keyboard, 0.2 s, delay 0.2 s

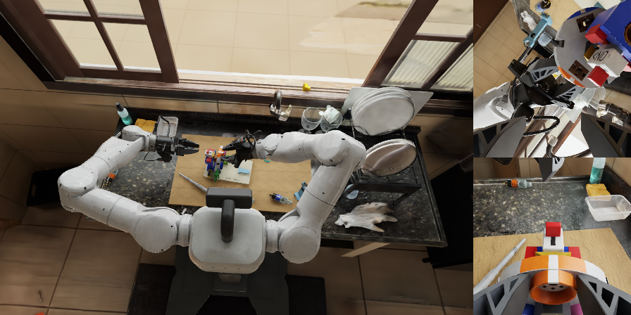R -44 1037 567, -86 49 17, 19 0 98, 34. L -159 979 564, 98 19 -4, -9 61 79, 55. Camera 1209, 1 88 47, 100 -1 0

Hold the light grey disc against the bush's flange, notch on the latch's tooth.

R> a1 f2 x34 L> x1
